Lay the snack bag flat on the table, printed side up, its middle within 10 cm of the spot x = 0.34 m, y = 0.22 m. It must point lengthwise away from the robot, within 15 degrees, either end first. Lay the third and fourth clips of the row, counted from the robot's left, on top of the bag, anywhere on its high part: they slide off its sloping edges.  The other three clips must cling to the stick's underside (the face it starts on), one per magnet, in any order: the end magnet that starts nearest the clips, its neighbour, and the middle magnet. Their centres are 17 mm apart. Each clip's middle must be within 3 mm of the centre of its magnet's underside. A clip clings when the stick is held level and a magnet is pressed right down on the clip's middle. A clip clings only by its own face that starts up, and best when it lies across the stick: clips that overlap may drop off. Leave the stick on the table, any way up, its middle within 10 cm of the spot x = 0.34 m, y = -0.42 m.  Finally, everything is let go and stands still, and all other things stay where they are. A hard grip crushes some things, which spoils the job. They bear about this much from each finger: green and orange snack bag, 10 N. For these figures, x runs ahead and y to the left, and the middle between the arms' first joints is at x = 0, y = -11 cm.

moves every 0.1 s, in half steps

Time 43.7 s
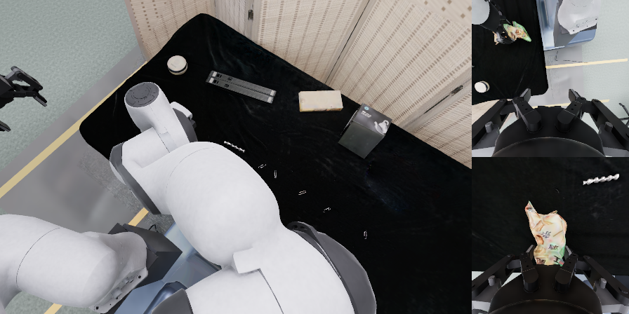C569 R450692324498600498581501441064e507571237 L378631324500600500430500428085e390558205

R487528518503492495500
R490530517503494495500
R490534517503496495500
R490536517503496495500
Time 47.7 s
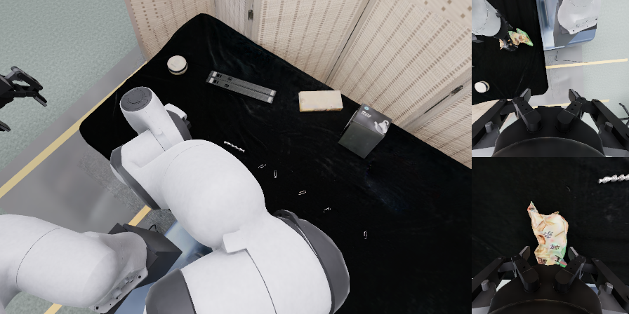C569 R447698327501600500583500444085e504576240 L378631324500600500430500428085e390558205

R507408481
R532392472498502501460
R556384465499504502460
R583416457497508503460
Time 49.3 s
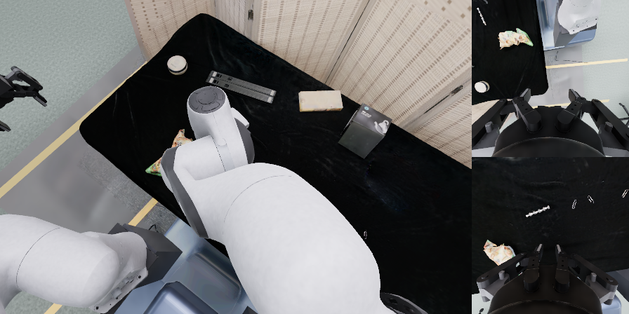C569 R489685316502600499566498425030e519557223 L378631324500600500430500428085e390558205

R574494468501510504500
R582496466503512503500
R568494470503510503500
R570494467503510503500
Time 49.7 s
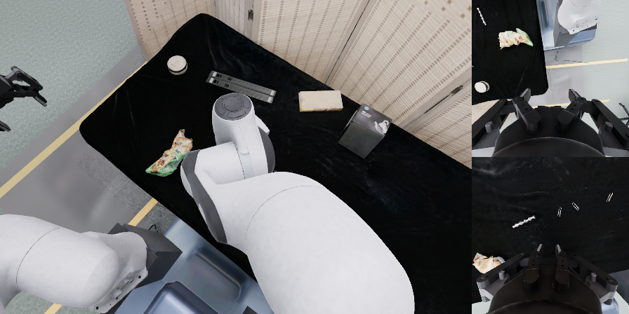C569 R499686313502600499561498421030e521555220 L378631324500600500430500428085e390558205

R572494467503510503500
R580496467503512503500
R566494470503508503500
R568494470503508503500
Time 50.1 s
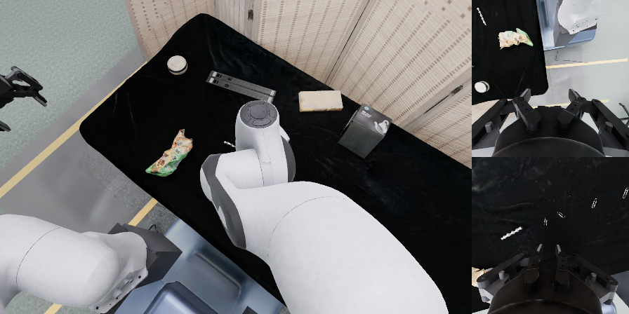C569 R511687310502600499556498417030e524554218 L378631324500600500430500428085e390558205

R571496471503510503500
R580496468503512503500
R565496473503510503500
R569496472503510503500
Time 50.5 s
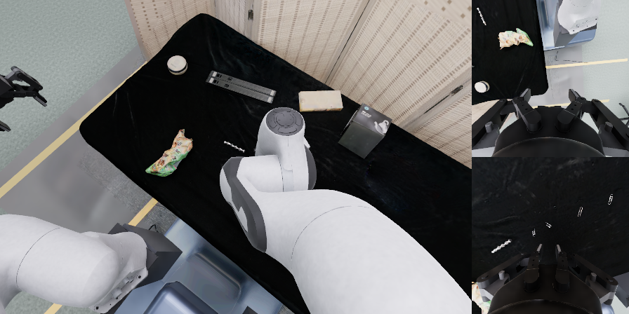C569 R524688306501600498549498413030e527553216 L378631324500600500430500428085e390558205

R571496471503510503500
R578496469503512503500
R563494473503508503500
R565496473505510503500
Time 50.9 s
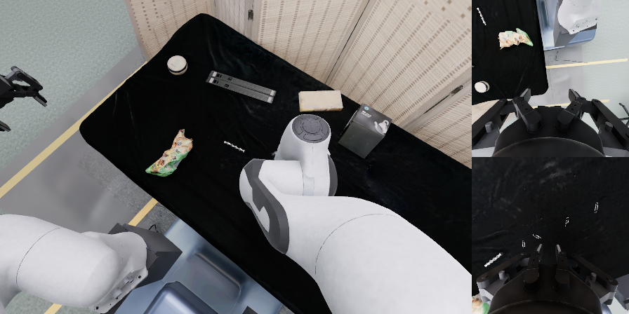C569 R536690303501600498543498410030e529552214 L378631324500600500430500428085e390558205

R567498472505512503500
R571500471505514503500
R561500474503510503500
R548508480503506503500
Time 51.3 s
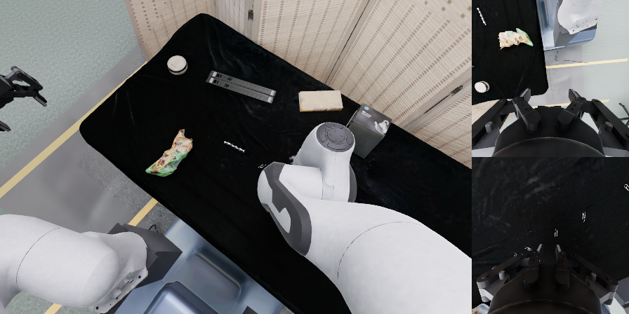C569 R546691300501600498537498407030e532552213 L378631324500600500430500428085e390558205

R533516484503504503500
R522522489
R516526491
R513526496
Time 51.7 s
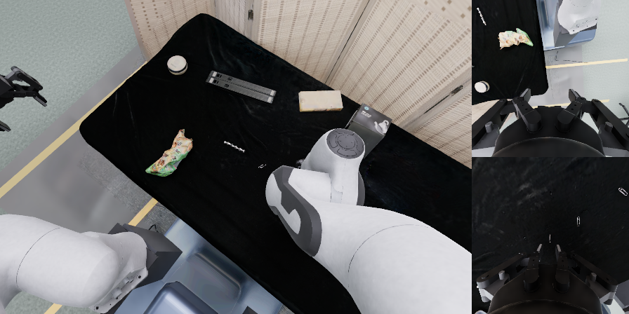C569 R551693298501600498534498406030e534553214 L378631324500600500430500428085e390558205

R514522498503500503500
R512520499
R512518499
R513516501
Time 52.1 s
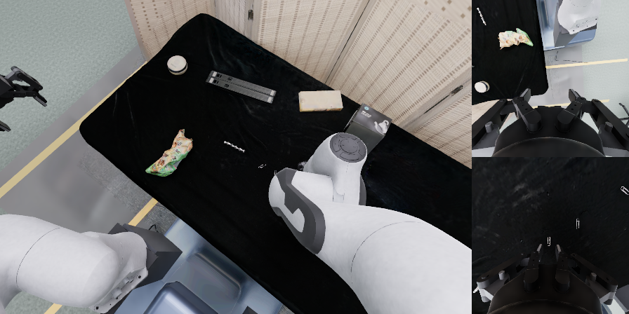C569 R553696297500600498533498406030e535554215 L378631324500600500430500428085e390558205

R513516501
R511512501
R507508502
R503504503
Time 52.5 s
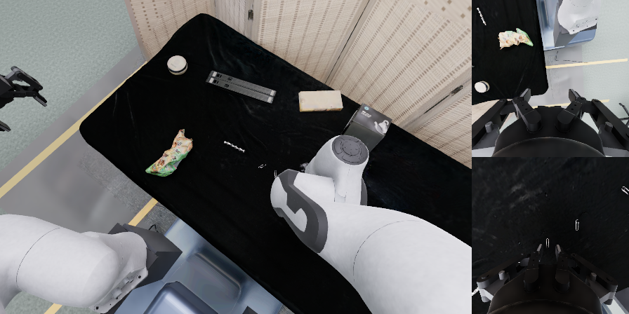C569 R554697297500600499533499406030e536555216 L378631324500600500430500428085e390558205

R503502503
R501502504
hold
hold
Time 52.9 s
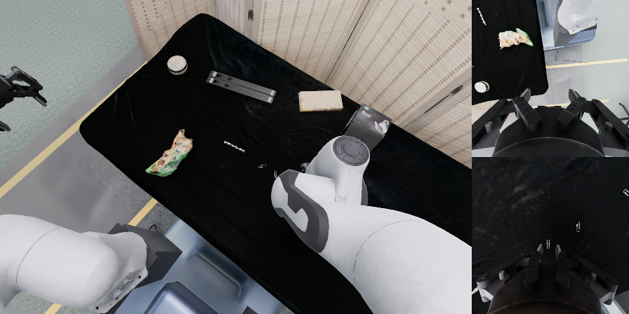C569 R555698297500600500535500406030e536555216 L378631324500600500430500428085e390558205

hold
hold
hold
hold
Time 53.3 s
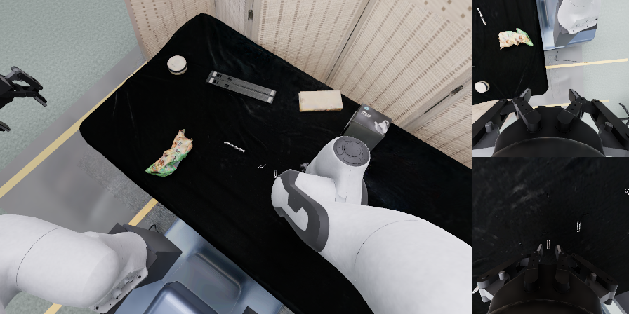C569 R555698297500600500534500406030e536555216 L378631324500600500430500428085e390558205

R499508504500502500492
R500516508500502500492
R501520510500502500493
R501522510
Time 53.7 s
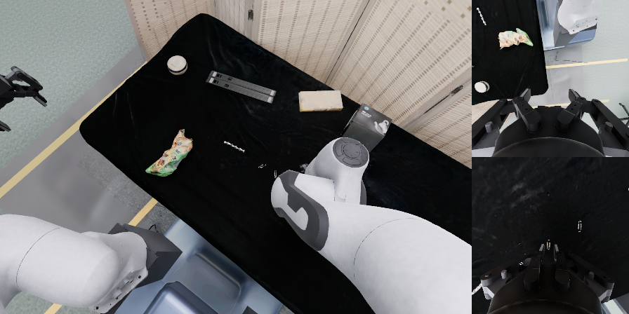C569 R554699297499600500534500406022e537556217 L378631324500600500430500428085e390558205

R503522510
R503518510
R503514510
R503510510
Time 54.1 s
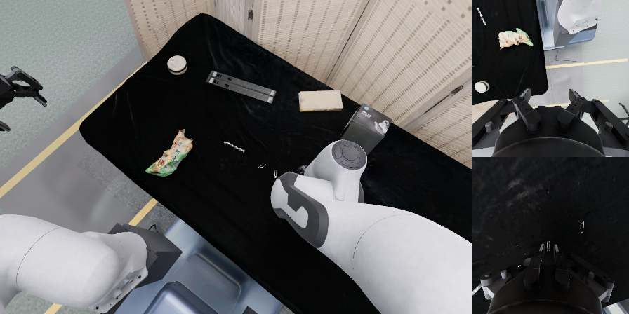C569 R554702297498600500534501406022e538557219 L378631324500600500430500428085e390558205

R503508510
R502506508
R504506507
R504504507
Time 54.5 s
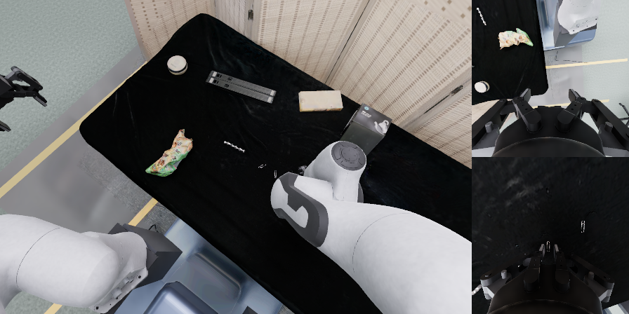C569 R554703297498600500534501406022e538557219 L378631324500600500430500428085e390558205

R504504507
R502504508
R502504508
R502504508
R502504508
R502504506
R502502506
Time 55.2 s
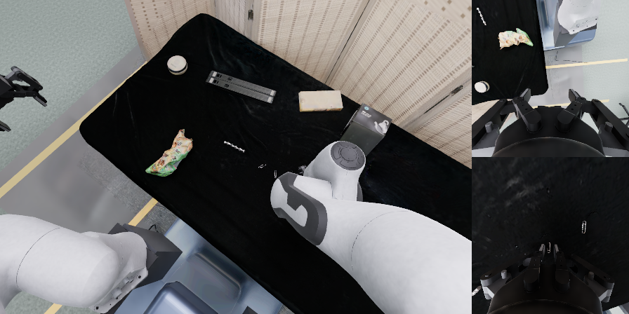C569 R554704298499600500534501406022e538558220 L378631324500600500430500428085e390558205

R501502504
hold
hold
hold
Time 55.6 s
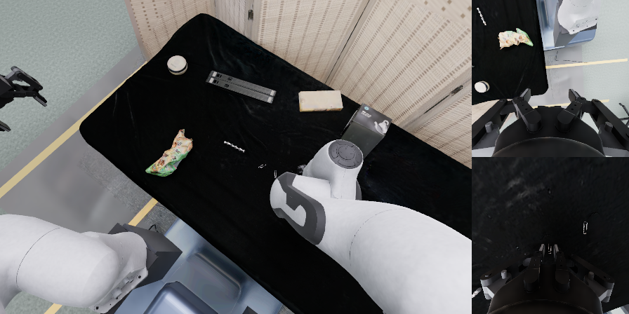C569 R554704298500600500534500406022e538558220 L378631324500600500430500428085e390558205

hold
hold
hold
R501498498500500500478
R501500498500500500478
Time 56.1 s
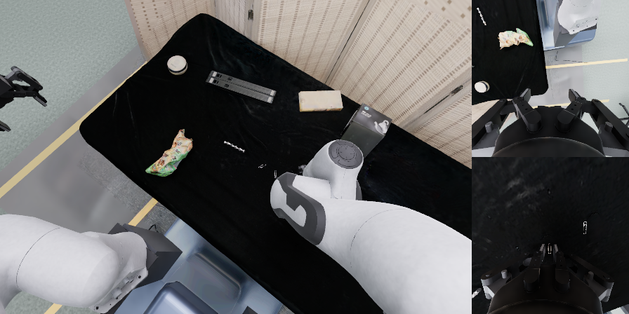C569 R555704298500600500533500406020e538558220 L378631324500600500430500428085e390558205

R499500498500500500480
R499500498500500500494
R499500498500500500493
R499500498500500500493
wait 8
R497478488
R494456481
R477416486
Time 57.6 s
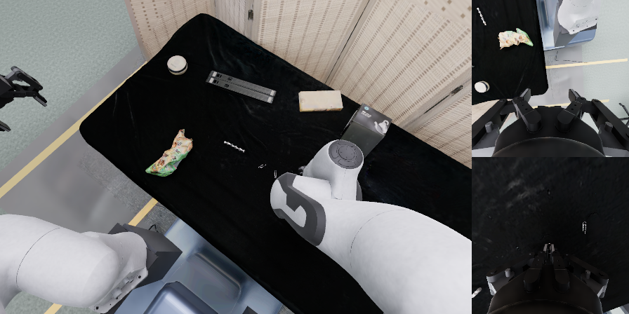C569 R555704298500600500534500406007e538558220 L378631324500600500430500428085e390558205

R458378493
R432384503498512501493
R411406509501522502493
R397436511499530504493
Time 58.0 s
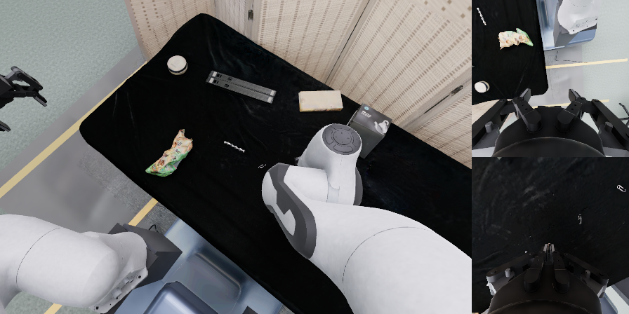C569 R547688301502600501528500404007e531552212 L378631324500600500430500428085e390558205

R418468503499522504493
R418484505498522507493
R417488509498522507493
R409484516498526507493
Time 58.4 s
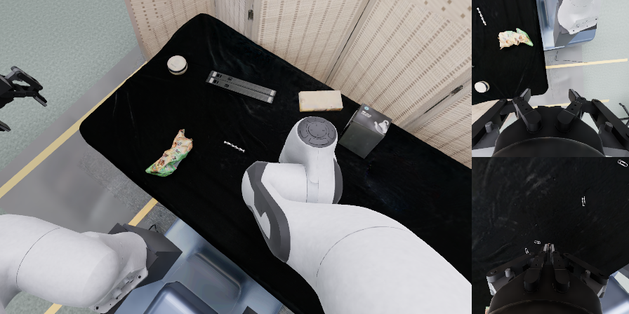C569 R536686303502600501517501401007e527550211 L378631324500600500430500428085e390558205

R421484515497520505493
R416482520497520505493
R414480525497522505493
R407480531497524505493
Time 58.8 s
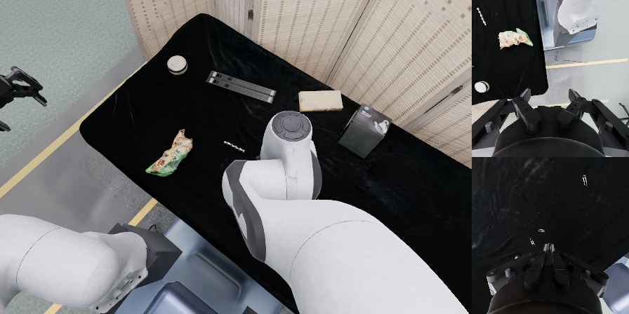C569 R526685305502600501508501400007e524550212 L378631324500600500430500428085e390558205

R420482527497520505493
R418486528497520505493
R415490531495522506493
R408490533495524506493
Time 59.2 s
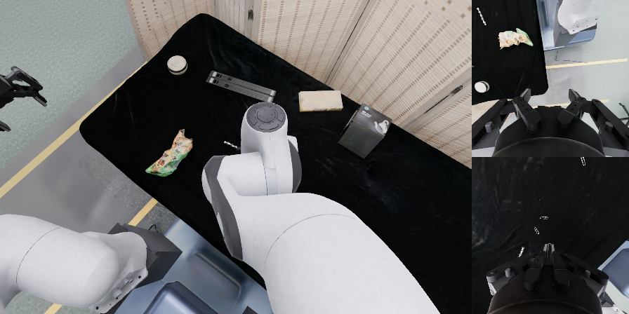C569 R514683309502600502496502400007e521551213 L378631324500600500430500428085e390558205

R421494529495518506493
R418494532497518505493
R414492533497520505493
R406490535495524504493
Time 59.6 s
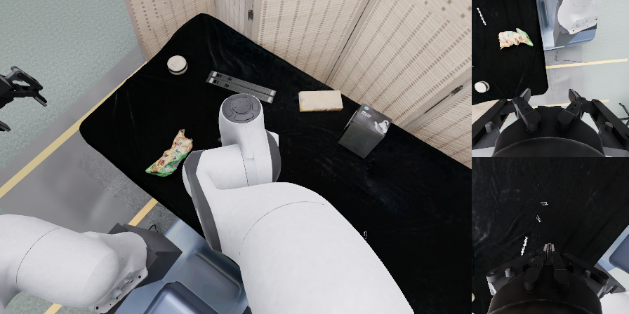C569 R503682312501600502486502401007e519552216 L378631324500600500430500428085e390558205

R421492529495518504493
R420492532495518504493
R418492532497520503493
R410492534497522503493
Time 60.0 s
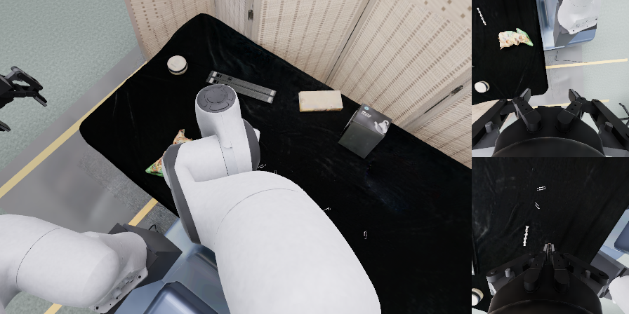C569 R491680316501600501475502403007e515554219 L378631324500600500430500428085e390558205

R423492530496516501493
R420492532496516501493
R418492534496520501493
R411490536496522501493
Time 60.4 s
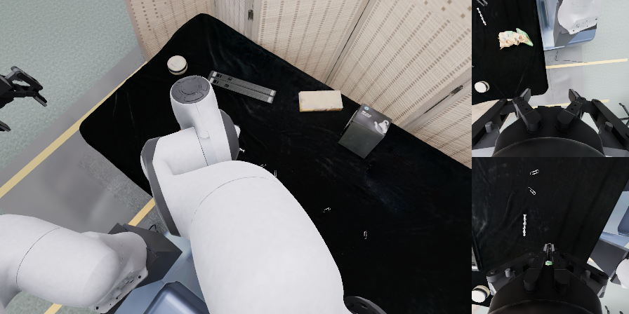C569 R478679320500600501463501407007e512557222 L378631324500600500430500428085e390558205

R426492532496518501493
R422494533496518501493
R423496535496522501493
R423496535496522499493
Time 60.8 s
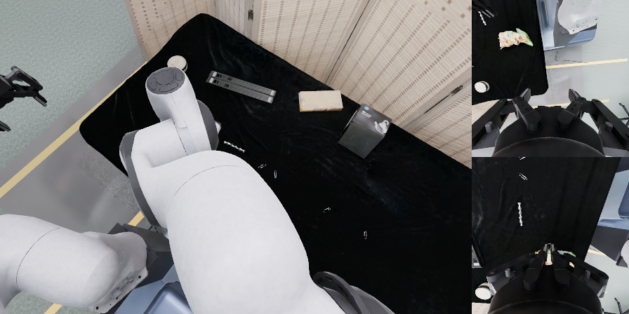C569 R466678324499600501453501412007e508560226 L378631324500600500430500428085e390558205

R428496533498520499493
R442508529498514499493
R455516523498510499493
R466522520496506499493
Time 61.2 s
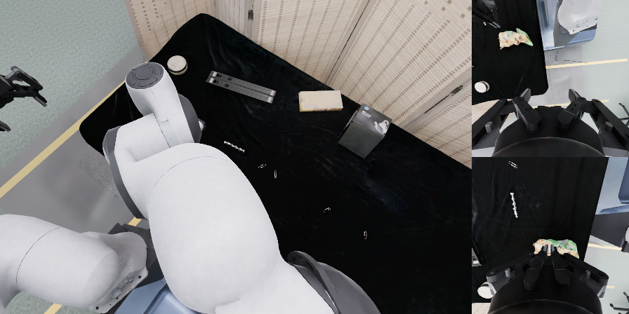C569 R458679327500600501446501416007e504564229 L378631324500600500430500428085e390558205

R474520518
R478516517498502499493
R479510514498502499493
R481508512
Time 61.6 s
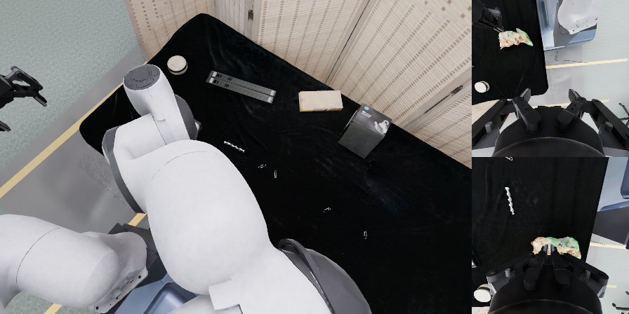C569 R455683328500600501444500417007e503567232 L378631324500600500430500428085e390558205

R479506512498502501493
R481506512
R484504511
R488502510
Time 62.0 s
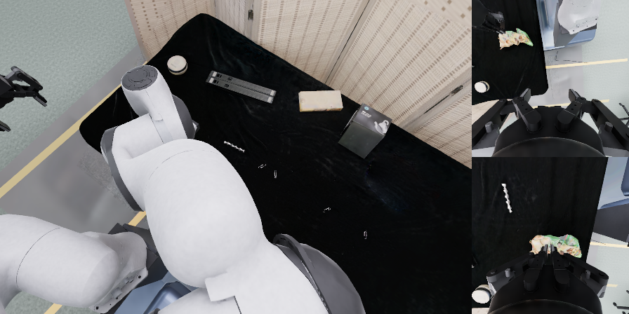C569 R453684329499600500444500417007e502568233 L378631324500600500430500428085e390558205

R490498509
R492496509
R493496506
R494498502
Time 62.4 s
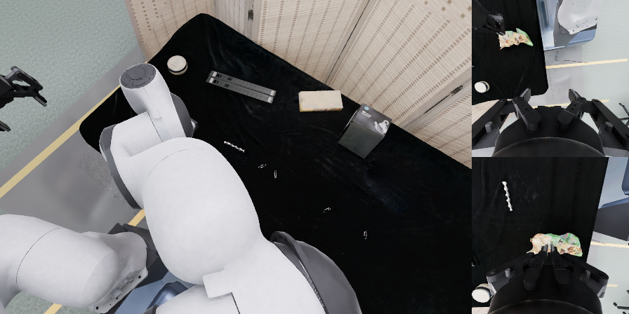C569 R453684330500600500444500417007e501569234 L378631324500600500430500428085e390558205

R496500499
hold
hold
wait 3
R499508498500506500493
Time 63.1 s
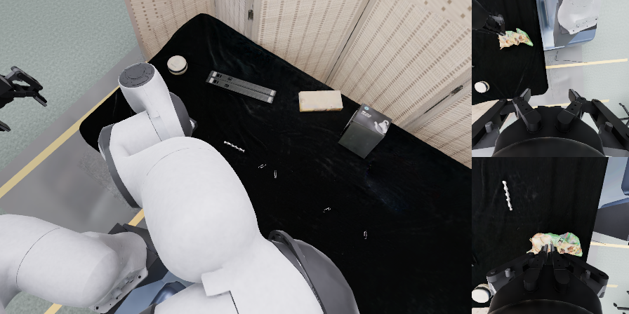C569 R452684330500600500444500417007e501569234 L378631324500600500430500428085e390558205

R499518498500510500493
R499524498500510500493
R498528499
R498524501
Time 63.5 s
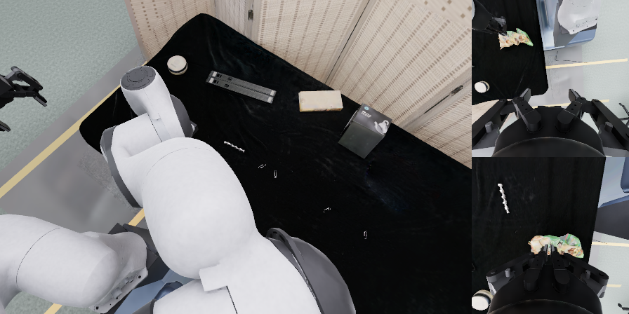C569 R453687329501600499441499420007e500570235 L378631324500600500430500428085e390558205

R497520503
R497514503
R497510503
R497506503505500503514
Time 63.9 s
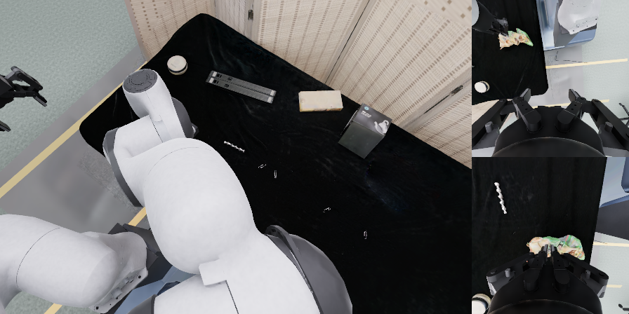C569 R453689329501600498440499420007e500571235 L378631324500600500430500428085e390558205

R497504503505500503509
R497504503503500503509
R497504503
R497504503
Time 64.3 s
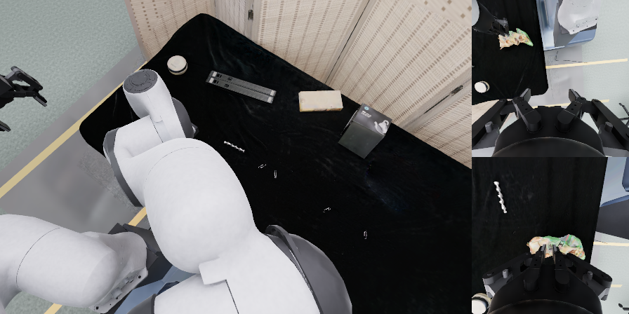C569 R453689329501600498440499420016e500571236 L378631324500600500430500428085e390558205

hold
hold
hold
R501500496
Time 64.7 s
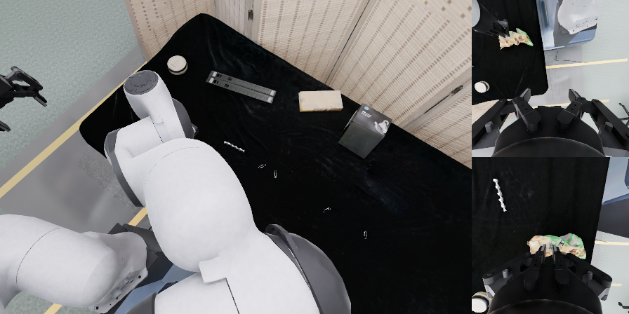C569 R452690330500600500440500420016e500571236 L378631324500600500430500428085e390558205

R501498496
R501498496
R505466488
R509436481
R537432470500494500514
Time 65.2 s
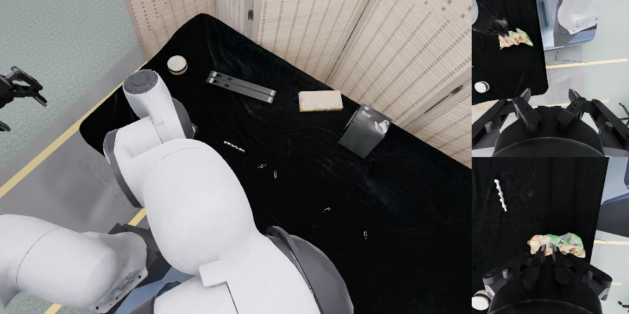C569 R452687330499600501440500420017e501570234 L378631324500600500430500428085e390558205

R565438458499488498514
R576456453498484499513
R587476448496480499500
R587490450496476501500
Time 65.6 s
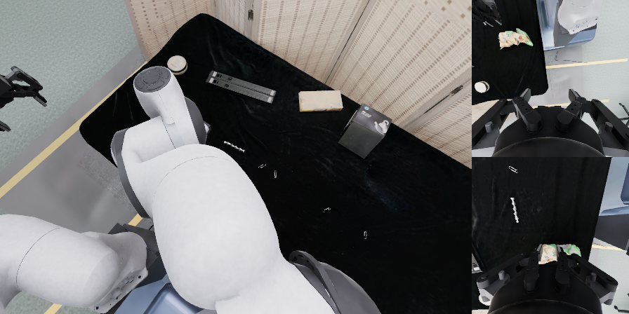C569 R464681326501600501445501416030e505563229 L378631324500600500430500428085e390558205

R587498450497472503500
R559498460499478502500
R557496461499478502500
R559494458499476502500
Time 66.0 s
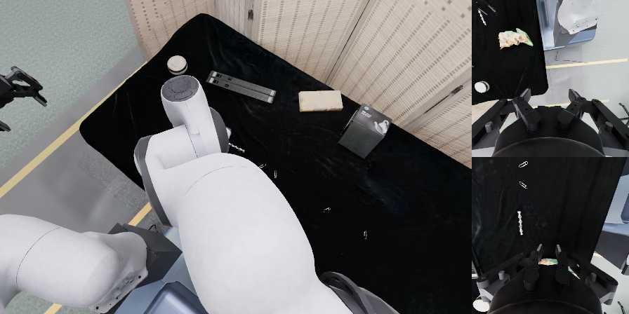C569 R476683321501600500454500411030e510559225 L378631324500600500430500428085e390558205

R570494455499474502500
R554492464499480502500
R558492462501480502500
R562492461501478502500
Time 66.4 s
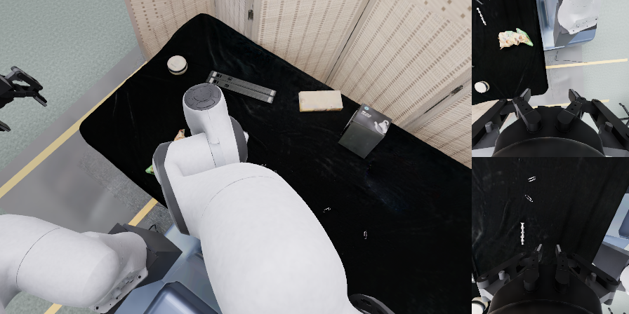C569 R486684317501600500463500407030e513556222 L378631324500600500430500428085e390558205

R569494459501474502500
R580496454499472502500
R585496455499472502500
R585496455501472502500
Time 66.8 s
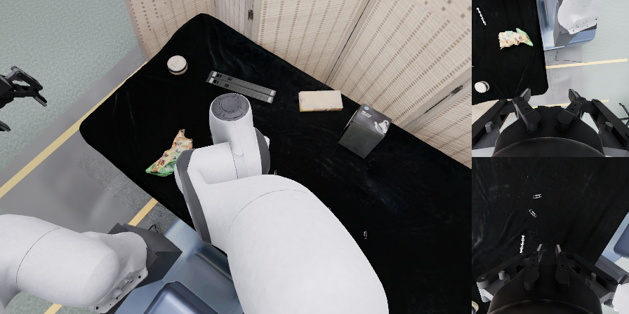C569 R500685312501600499475500403030e517554219 L378631324500600500430500428085e390558205

R555494465501480502500
R552494464501480502500
R554494464501478502500
R566494462501474502500
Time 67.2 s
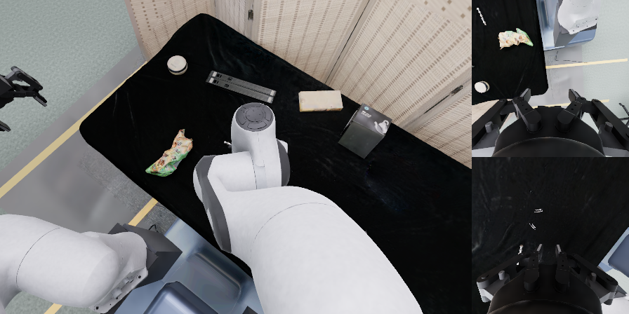C569 R508686309501600500482500402030e520552216 L378631324500600500430500428085e390558205

R580496460501472502500
R586496459501472502500
R586496459501472502500
R558494469501480502500
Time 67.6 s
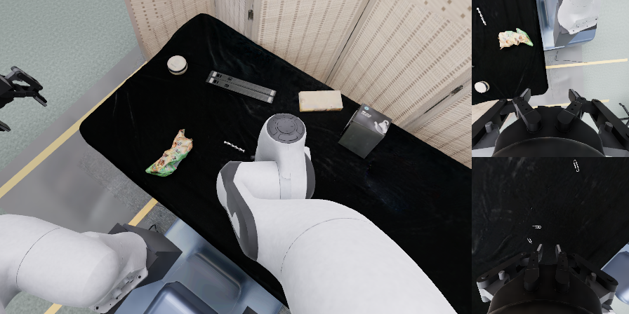C569 R522687304500600500495500400030e523551213 L378631324500600500430500428085e390558205

R556494469500480500500
R560494468500478500500
R571496465500474500500
R555494474501480502500
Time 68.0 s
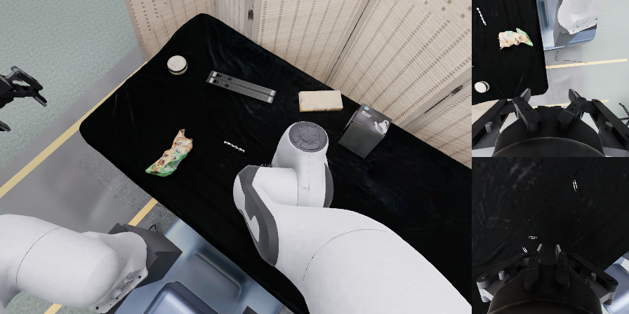C569 R532688300500600499504499400030e526550211 L378631324500600500430500428085e390558205

R561496472502480501500
R564496471502478501500
R574498466500474500500
R583498462500474500500
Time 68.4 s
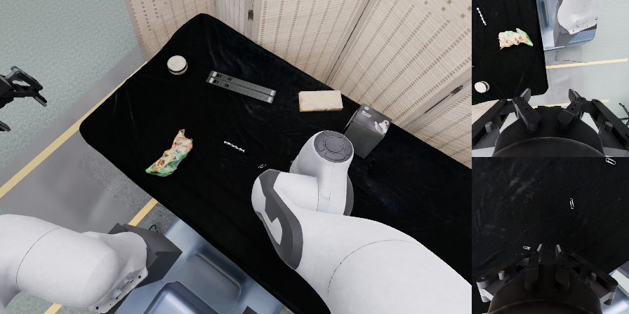C569 R543689296500600500514500401030e528550209 L378631324500600500430500428085e390558205

R585498463500472500500
R585498463500472500500
R557496473501480502500
R555498474502478501500
